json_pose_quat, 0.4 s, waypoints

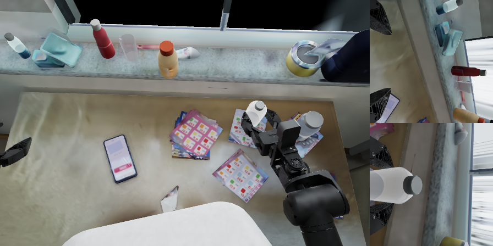R 514 -225 109, 88 24 -42, 26 -97 0, 57. L 374 444 236, 74 -32 -59, -39 -92 1, 92. Camera 159 -12 895, 36 2 -93, 5 -100 0
{"right": {"position": [0.514, -0.225, 0.109], "rotation": [0.071, -0.835, -0.111, -0.535], "gripper": 0.057}, "left": {"position": [0.374, 0.444, 0.236], "rotation": [0.094, 0.873, -0.177, 0.445], "gripper": 0.092}}

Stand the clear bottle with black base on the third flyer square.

{"right": {"position": [0.512, -0.227, 0.081], "rotation": [0.069, -0.838, -0.105, -0.531], "gripper": 0.081}}
